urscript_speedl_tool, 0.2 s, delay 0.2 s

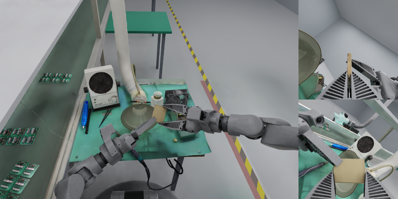R 80 617 564, -79 38 48, 22 -55 80, 65. L 33 625 543, 76 -20 62, 28 -76 -59, 4. Camera 816, 2 68 73, 100 -3 0

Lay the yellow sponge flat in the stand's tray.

speedl(in_tool([-0.006, 0.006, -0.001, -0.01, -0.02, 0.00]), a=5) # right
rq_move(127) # right
speedl(in_tool([-0.002, -0.001, -0.021, 0.00, 0.00, 0.00]), a=5) # left
rq_move(190) # left
